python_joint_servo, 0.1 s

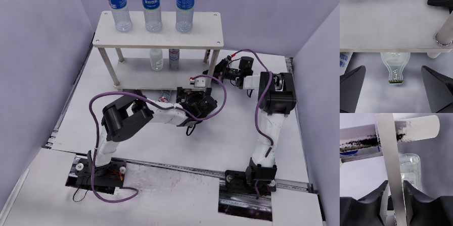R joints 2 135 80 26 -65 66, 483 -118 67, 33 92 -21, -11 -18 -98, 22. L joints -62 120 73 5 -58 -36, 352 -48 69, 94 7 -34, 7 -100 -1, 88. Camera -138 25 828, 46 2 -89, 8 -100 2
right.servo_j([0.042, 2.362, 1.391, 0.458, -1.131, 1.154])
right.gripper.move(0.022)
left.servo_j([-1.079, 2.091, 1.282, 0.089, -1.009, -0.628])
left.gripper.move(0.088)

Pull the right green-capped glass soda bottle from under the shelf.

right.servo_j([0.043, 2.346, 1.401, 0.466, -1.140, 1.151])
right.gripper.move(0.000)
